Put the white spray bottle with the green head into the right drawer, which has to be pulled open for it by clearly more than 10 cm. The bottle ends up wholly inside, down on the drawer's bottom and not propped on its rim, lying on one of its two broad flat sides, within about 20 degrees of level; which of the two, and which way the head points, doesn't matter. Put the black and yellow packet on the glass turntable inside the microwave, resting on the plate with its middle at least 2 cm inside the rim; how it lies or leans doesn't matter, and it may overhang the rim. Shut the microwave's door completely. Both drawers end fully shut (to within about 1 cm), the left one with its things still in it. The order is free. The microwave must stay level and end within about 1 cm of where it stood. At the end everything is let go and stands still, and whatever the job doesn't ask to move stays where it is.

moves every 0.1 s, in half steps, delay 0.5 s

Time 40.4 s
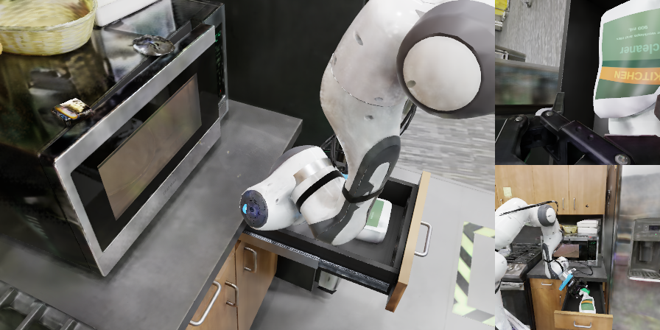C545 R555688420562554557483580442089e558547346

R530468451483508514500
R510484457489504507500
R500496460488502505500
R501500468490502503500
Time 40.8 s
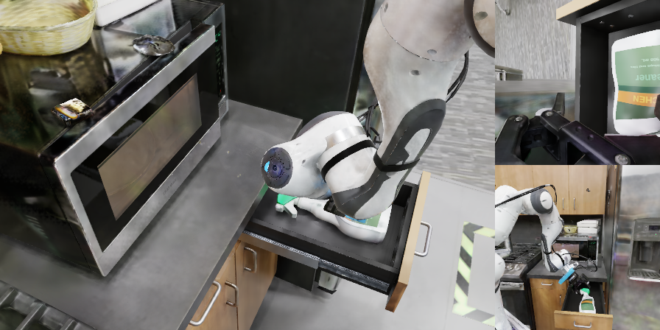C545 R563676417559565548470573438089e568532343

R503500472490502503500
R506496479492500503500
R505494489
R506494495
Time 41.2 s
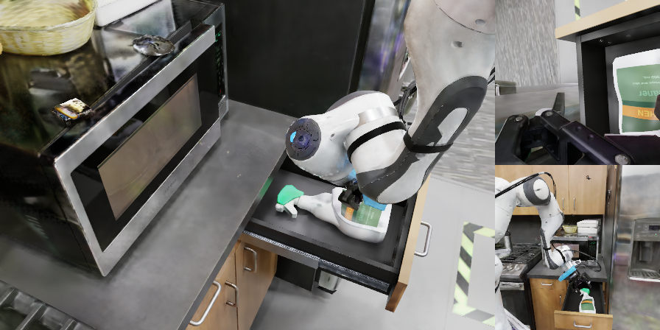C545 R568671414556571543463568437089e576525340

R502496498
hold
R498502500
R498504500
